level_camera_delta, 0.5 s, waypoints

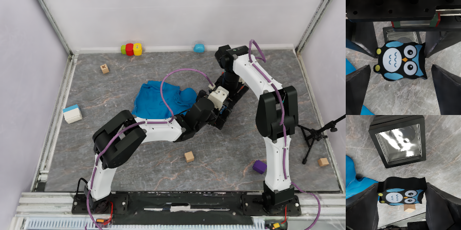R 168 862 539, 4 100 0, 75 -3 -66, 66. L 145 862 512, 60 40 70, 76 1 -65, 85. Camera 953, -3 87 49, 100 3 0

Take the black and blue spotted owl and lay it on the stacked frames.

R501501501500498500486 L468479463500499500501
